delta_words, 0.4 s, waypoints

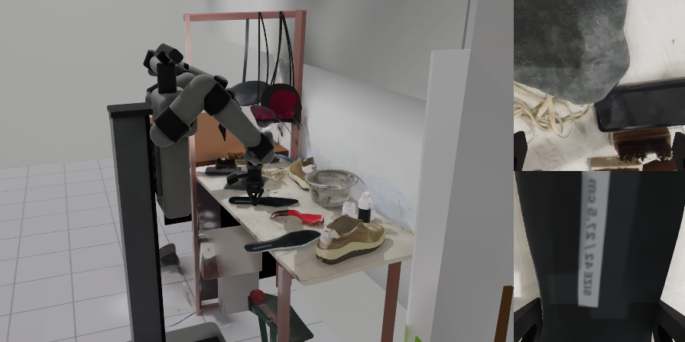R -10 825 1923, -1 100 0, -7 0 100, 64. L -93 637 2159, 0 100 0, -99 0 13, 89. Camera 837, 0 34 94, 100 0 0

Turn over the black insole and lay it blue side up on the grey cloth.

R left 5 up 47 ccw 1 close 6 L down 1 tipaway 0
